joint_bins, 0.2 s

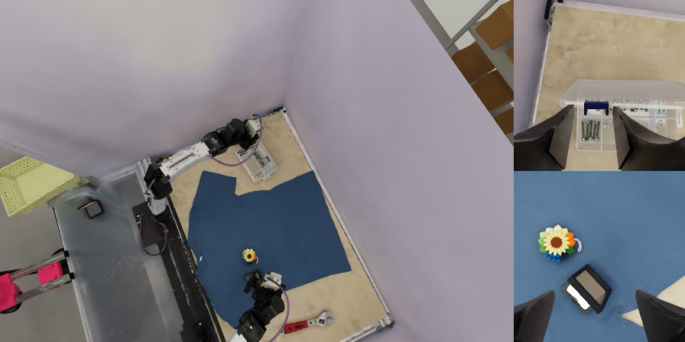R joints 15 85 66 -36 -23 -22, 330 -159 140, 39 51 -77, 73 -68 -9, 89. L joints 14 115 102 -25 4 3, 544 422 181, 78 11 -62, 14 -99 -1, 41. Camera 385 24 1313, 10 21 -97, 91 -41 0

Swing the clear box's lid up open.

128 128 128 128 128 128 255 128 127 126 130 128 128 121
